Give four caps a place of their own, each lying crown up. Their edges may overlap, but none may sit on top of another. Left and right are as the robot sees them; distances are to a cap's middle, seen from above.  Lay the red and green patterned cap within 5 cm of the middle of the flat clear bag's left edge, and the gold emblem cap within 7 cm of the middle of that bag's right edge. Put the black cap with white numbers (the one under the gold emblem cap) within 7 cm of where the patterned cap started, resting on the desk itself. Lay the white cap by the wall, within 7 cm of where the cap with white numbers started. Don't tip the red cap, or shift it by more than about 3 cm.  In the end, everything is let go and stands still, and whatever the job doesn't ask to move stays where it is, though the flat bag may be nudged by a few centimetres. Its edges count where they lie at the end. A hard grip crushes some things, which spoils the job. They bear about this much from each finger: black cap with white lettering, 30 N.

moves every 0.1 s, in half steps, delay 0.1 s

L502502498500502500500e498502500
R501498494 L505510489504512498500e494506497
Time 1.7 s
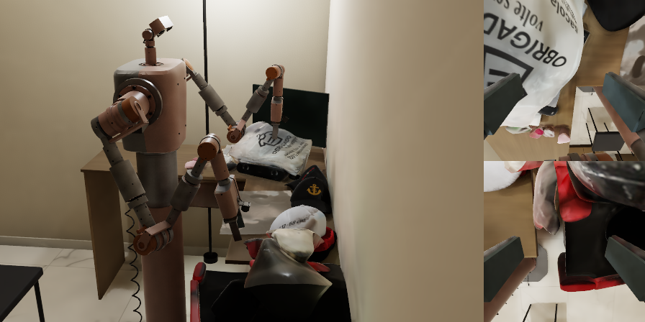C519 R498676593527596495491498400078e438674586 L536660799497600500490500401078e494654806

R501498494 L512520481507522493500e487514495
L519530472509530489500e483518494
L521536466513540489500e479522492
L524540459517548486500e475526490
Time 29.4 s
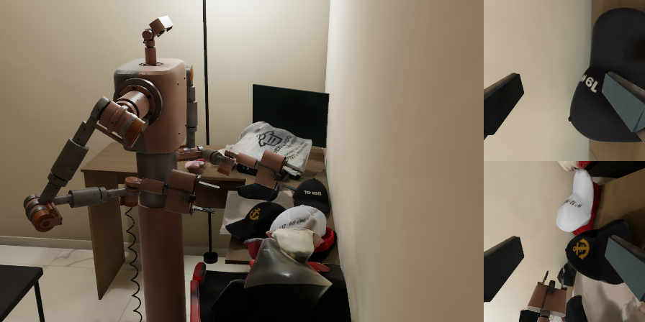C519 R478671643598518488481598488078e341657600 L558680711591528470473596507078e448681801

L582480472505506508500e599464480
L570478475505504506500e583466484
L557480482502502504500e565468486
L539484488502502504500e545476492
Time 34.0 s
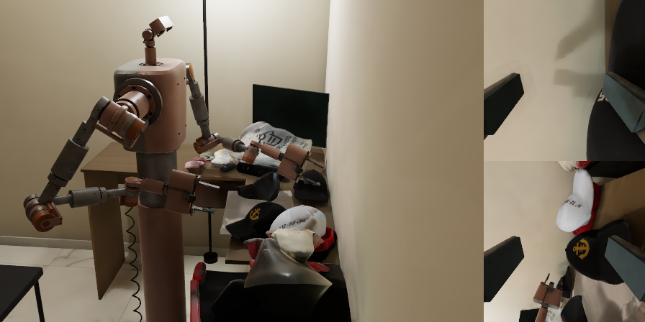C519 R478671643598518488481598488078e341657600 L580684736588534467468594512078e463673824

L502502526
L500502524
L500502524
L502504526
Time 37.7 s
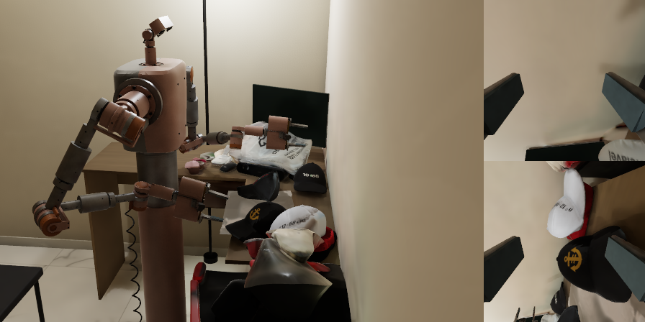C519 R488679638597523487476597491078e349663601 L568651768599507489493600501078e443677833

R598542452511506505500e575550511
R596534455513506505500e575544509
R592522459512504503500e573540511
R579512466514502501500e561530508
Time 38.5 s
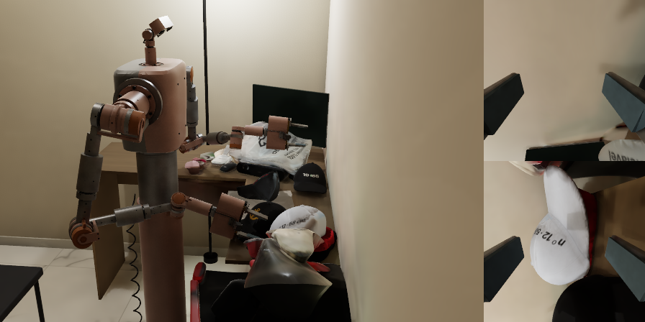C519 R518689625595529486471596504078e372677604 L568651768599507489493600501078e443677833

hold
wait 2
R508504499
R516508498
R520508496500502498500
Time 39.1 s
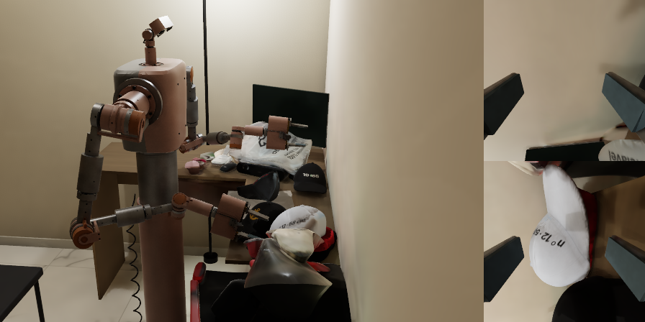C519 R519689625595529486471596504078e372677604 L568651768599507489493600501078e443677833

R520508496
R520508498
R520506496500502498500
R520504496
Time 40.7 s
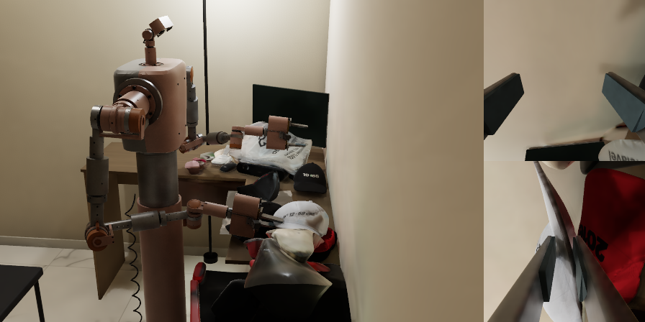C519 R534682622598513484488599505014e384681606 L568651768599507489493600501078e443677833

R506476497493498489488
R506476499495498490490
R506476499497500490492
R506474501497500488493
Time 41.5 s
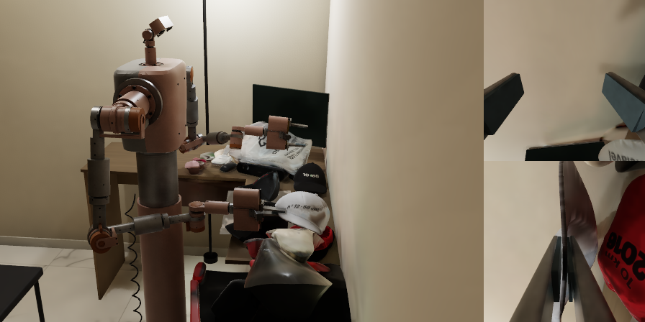C519 R536672622599499484501600498004e387681601 L568651768599507489493600501078e443677833

R495424555506496495496
R492430565504494498496
R493428571504494498496
R493432569504494498496
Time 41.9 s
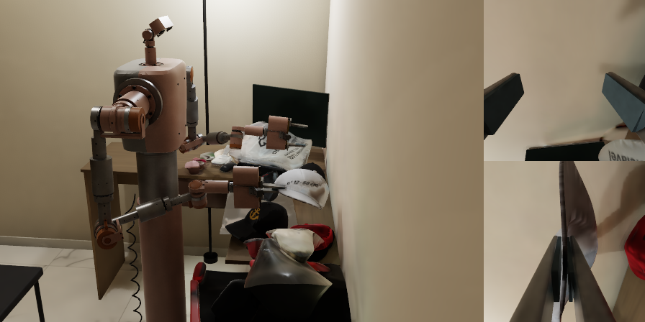C519 R536653633599496487503600498004e389682614 L568651768599507489493600501078e443677833

R493432569502496498496
R496456543e526502516
R499486514e515504490
hold
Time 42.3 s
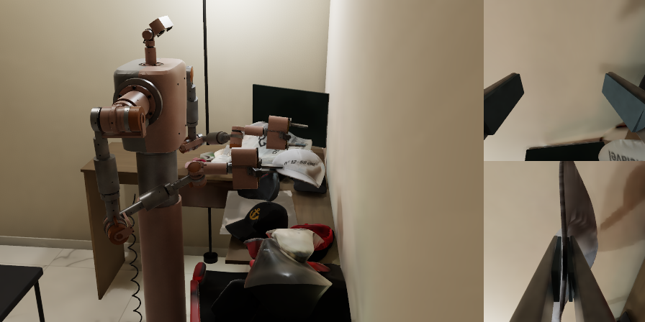C519 R534642644599495489505600500004e393682623 L568651768599507489493600501078e443677833

hold
hold
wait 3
R505506512502498500496e506502497
R518522544504492504496e524504500
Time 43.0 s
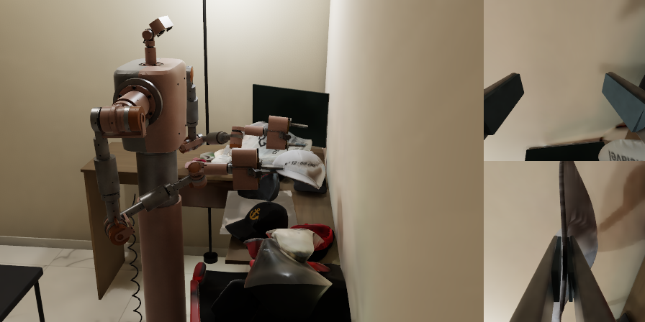C519 R535642644599496489505600501004e395683622 L568651768599507489493600501078e443677833

R535544589507488505496e547504506
R545560628509484507496e569504509
R549574650505482510496e584502512
R545574658503480508496e594498513
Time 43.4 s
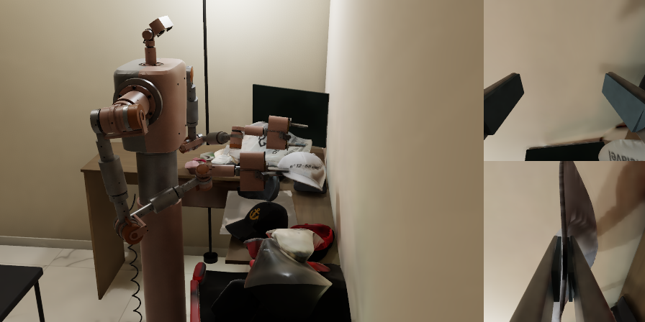C519 R541650659600499496501600506004e402683622 L568651768599507489493600501078e443677833

R543576653497482506496e598492513
R539574629492486505496e597488511
R534566603490490501496e589484509
R532550577490494497497e579482510
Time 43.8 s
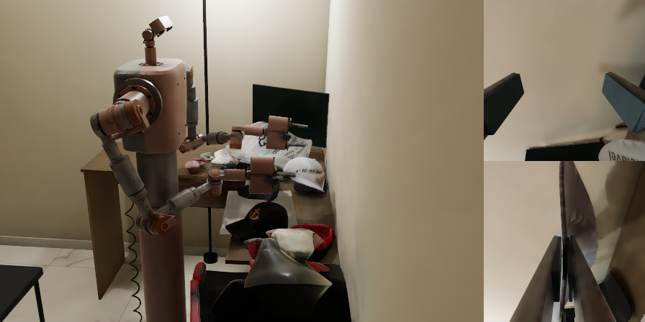C519 R549667690600505508494600506004e422682624 L568651768599507489493600501078e443677833

R527534550490496497496e559484508
R517520527492498499497e535490505
R507508511e514496503
hold
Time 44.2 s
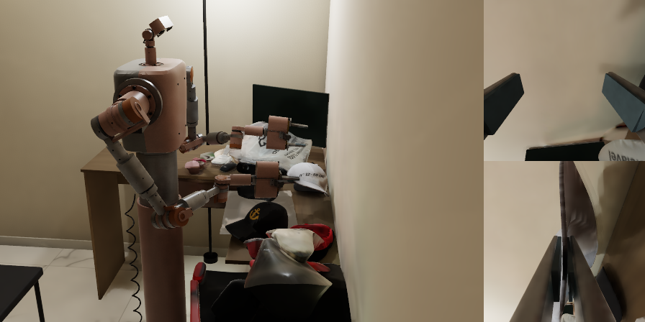C519 R555675701599505511495600500004e434679625 L568651768599507489493600501078e443677833

hold
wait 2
R500510500
R502518500
R502524500
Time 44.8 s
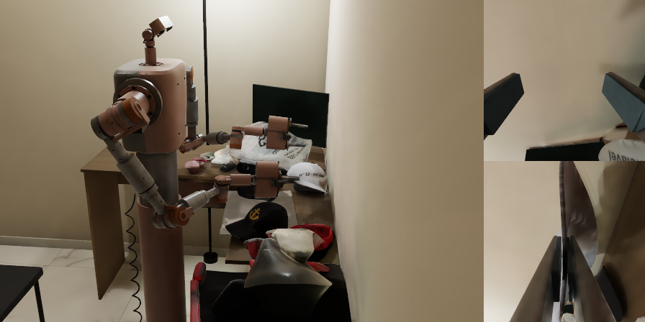C519 R555676702599504511496600501004e434679626 L568651768599507489493600501078e443677833

R502524500e483504512
R500524500e479504514
R500526498500500502496
R500526500
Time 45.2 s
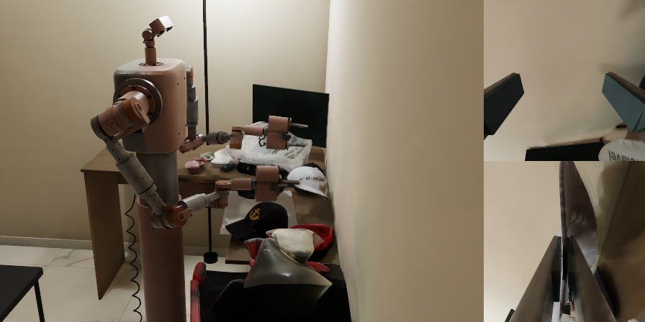C519 R555680702599504511496600500004e433679627 L568651768599507489493600501078e443677833

R500524500498500502496
R496524498497500508540e479502514
R494524499497500514540e472504519
R492524499500502516540
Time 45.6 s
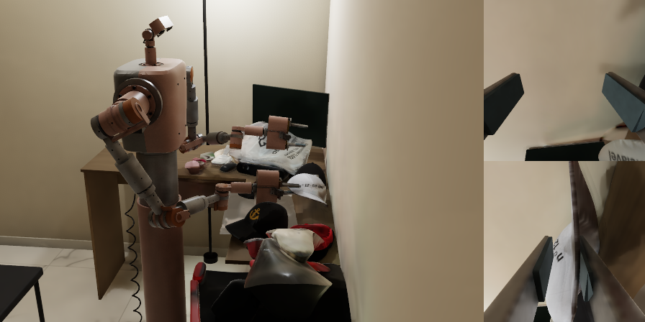C519 R555686702599509511492600498032e430680628 L568651768599507489493600501078e443677833

R492522499502502516535
R490522499502500516522
R492522499500500516500
R496522498500500516500
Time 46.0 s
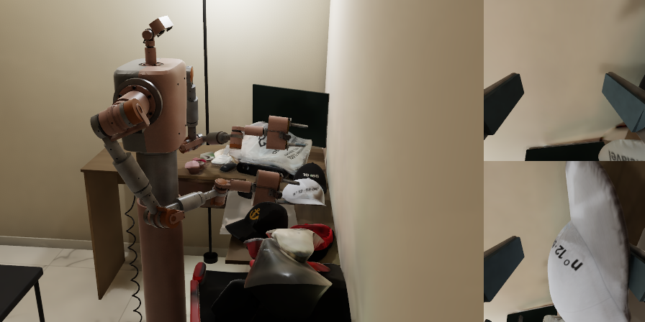C519 R553691701597520511480598497078e426680631 L568651768599507489493600501078e443677833

R500520500502500516500e514498499
R502520500499500514500e525496494
R504520502497500512500
R502518502499500514500
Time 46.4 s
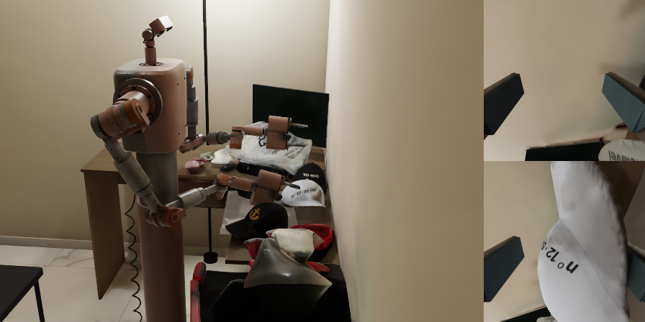C519 R553694702595530511470595497078e427680633 L568651768599507489493600501078e443677833

R500518500499500514500
R492514499501500510500e517498488
R486506499e514502481
R482502498498500502500
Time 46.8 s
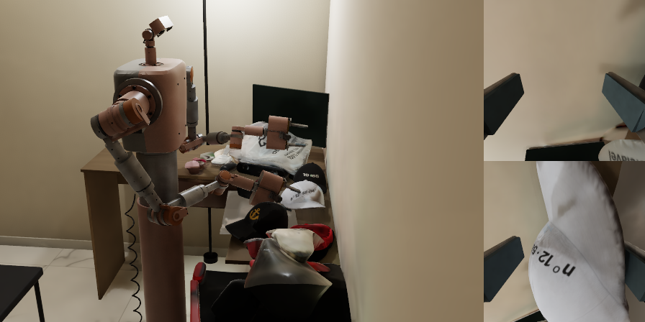C519 R552698702592539510462592497078e429679633 L568651768599507489493600501078e443677833

R478502496498500504500
R476500498
R478500498500500504500
R480500496e499502490
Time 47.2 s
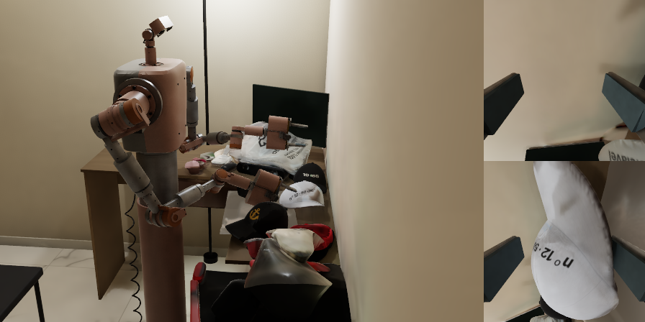C519 R548697702591540511460592496078e428680632 L568651768599507489493600501078e443677833

R480498498500500504500e501502488
R478472498
R478442498
R482428498501500494500
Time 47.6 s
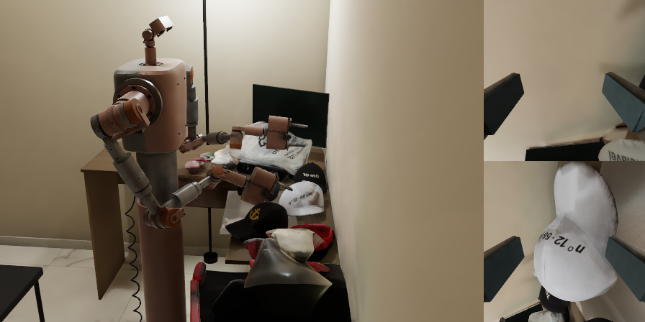C519 R543694701590542511458591495078e426680630 L568651768599507489493600501078e443677833

R486424499503500486500
R488422499502500482500
R488426499502500484500
R488424499502500484500e509500489
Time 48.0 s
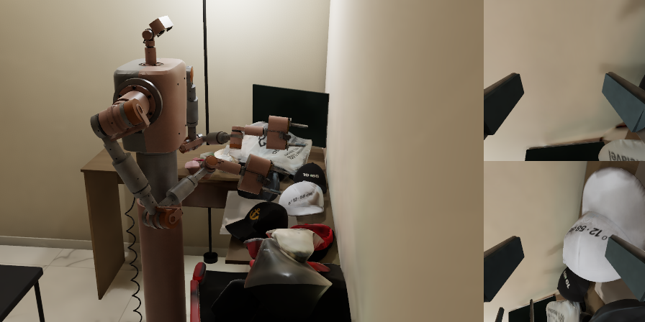C519 R541678701594533511467594497078e425681630 L568651768599507489493600501078e443677833

R490424499500500484500e511500491
R494456501499500490500
R498488500
hold
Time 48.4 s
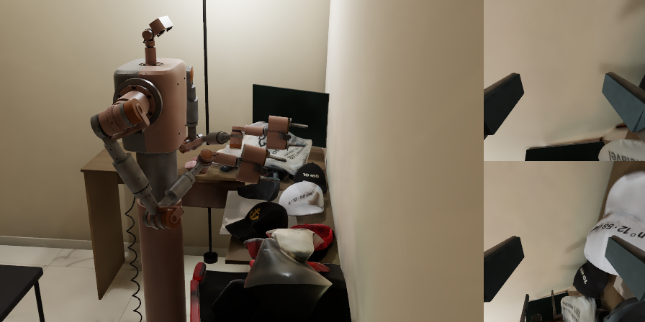C519 R539666701596524511476597498078e426681629 L568651768599507489493600501078e443677833

hold
hold
hold
hold
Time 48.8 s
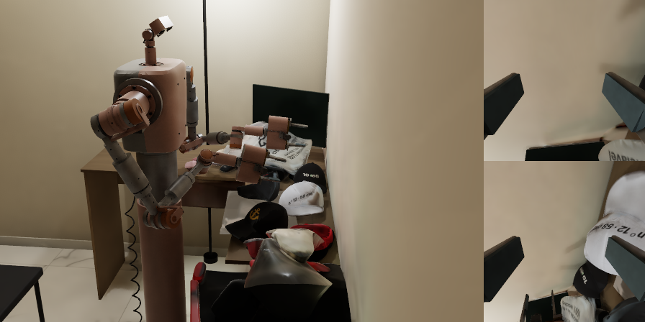C519 R539666701596524511476597498078e426681629 L568651768599507489493600501078e443677833

hold
hold
hold
hold
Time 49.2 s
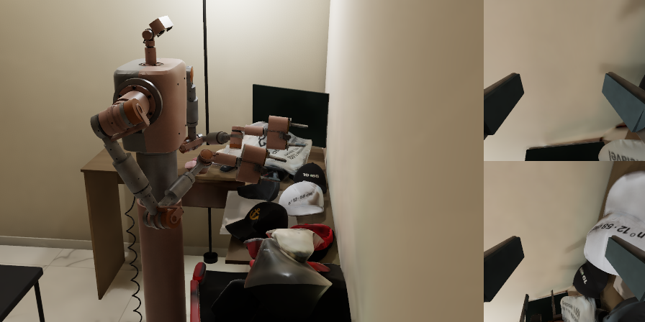C519 R539666701596524511476597498078e426681629 L568651768599507489493600501078e443677833

hold
hold
hold
hold
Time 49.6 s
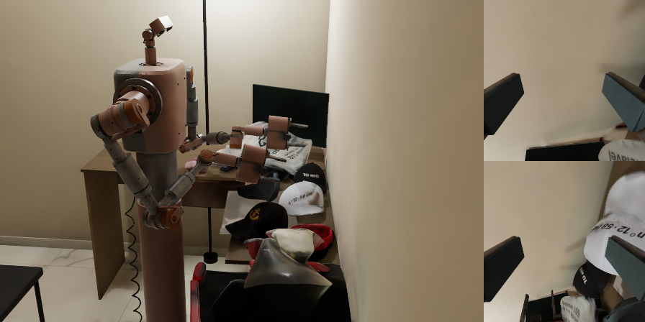C519 R539666701596524511476597498078e426681629 L568651768599507489493600501078e443677833

done
